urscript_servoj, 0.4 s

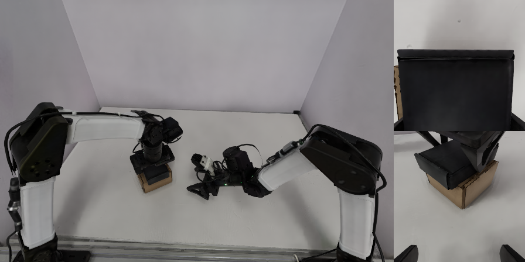R joints 50 114 48 38 -22 -11, 266 12 65, 24 86 -44, 96 -27 0, 80. L joints -44 113 84 -57 -17 -74, 311 166 78, 26 16 -95, 50 -86 -1, 88. Camera -172 1 675, 75 1 -66, 2 -100 1
servoj([0.8705, 1.9946, 0.8405, 0.6632, -0.3805, -0.1957]) # right
rq_move(27) # right
servoj([-0.7764, 1.9723, 1.4735, -0.9990, -0.2979, -1.2978]) # left
rq_move(3) # left

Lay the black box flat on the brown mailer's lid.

servoj([-0.7841, 1.9641, 1.5050, -1.0471, -0.2919, -1.3061]) # left
rq_move(1) # left
